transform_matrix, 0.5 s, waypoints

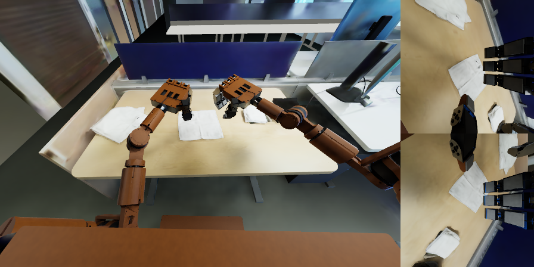R 658 -117 258, 0 0 -100, -99 15 0, 58, tips -132 -47 136, -158 -114 133, -136 -144 130, -114 -170 117. L 640 93 256, 0 0 -100, 89 46 0, 59, tips -133 56 132, -152 123 129, -127 150 128, -102 175 117. Base. Head 0 49. Camera 88 0 714, 67 2 -74, 2 -100 -1
right matrix: -0.149 -0.989 0.004 0.658 -0.989 0.149 0.001 -0.117 -0.001 -0.004 -1.000 0.258; gripper: 0.058; thumb: -0.132 -0.047 0.136; index: -0.158 -0.114 0.133; middle: -0.136 -0.144 0.130; ring: -0.114 -0.170 0.117
left matrix: -0.455 0.890 -0.003 0.640 0.890 0.455 -0.001 0.093 0.001 -0.003 -1.000 0.256; gripper: 0.059; thumb: -0.133 0.056 0.132; index: -0.152 0.123 0.129; middle: -0.127 0.150 0.128; ring: -0.102 0.175 0.117
base: 0.000 0.000 0.000
head: 0.000 0.849

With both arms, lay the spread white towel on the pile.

right matrix: -0.152 -0.988 0.010 0.662 -0.988 0.152 -0.003 -0.109 0.002 -0.010 -1.000 0.199; gripper: 0.057; ring: -0.114 -0.171 0.117
left matrix: -0.456 0.890 -0.003 0.650 0.890 0.456 0.000 0.102 0.001 -0.003 -1.000 0.199; gripper: 0.058; ring: -0.101 0.174 0.117
head: 0.000 0.847
